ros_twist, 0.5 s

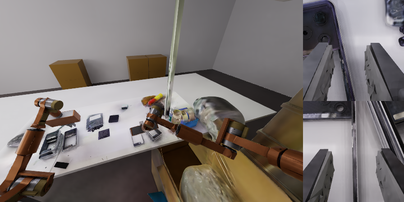R 815 70 86, 53 20 -82, 35 -94 -1, 22. L 845 567 107, 32 11 -94, 32 -95 0, 14. Base. Camera 368 1 648, 82 0 -57, 0 -100 0

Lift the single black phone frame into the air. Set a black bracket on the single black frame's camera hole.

right_twist: {linear: {x: 0.000, y: 0.001, z: 0.000}, angular: {x: 0.00, y: 0.00, z: 0.00}}
right_gripper: {position: 0.022}
left_twist: {linear: {x: 0.047, y: -0.118, z: -0.033}, angular: {x: -0.18, y: 0.32, z: 0.43}}
left_gripper: {position: 0.014}
cmd_vel: {linear: {x: 0.000, y: 0.000}, angular: {z: 0.007}}
